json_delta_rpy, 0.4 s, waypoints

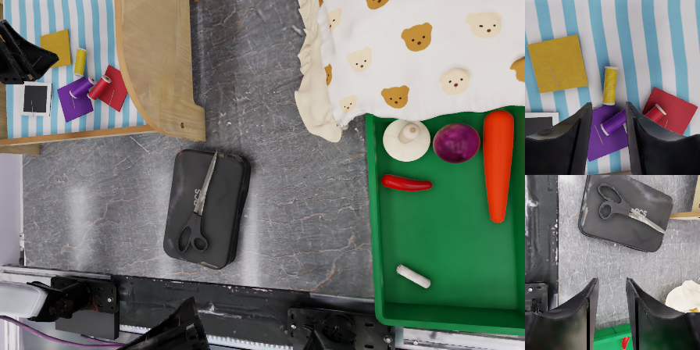R 100 -116 261, 23 60 -77, 92 12 37, 29. L 522 243 186, 68 -5 -73, -7 -100 0, 33. Camera 301 -349 675, -1 29 -96, 1 -96 -29

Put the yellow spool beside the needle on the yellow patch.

{"right": {"position": {"x": 0.0, "y": 0.0, "z": -0.2}, "rotation": {"roll": -0.1, "pitch": 0.1, "yaw": -0.1}}, "left": {"position": {"x": 15.5, "y": 1.0, "z": -3.9}, "rotation": {"roll": -0.4, "pitch": -2.5, "yaw": -1.9}, "grip": 0.40}}
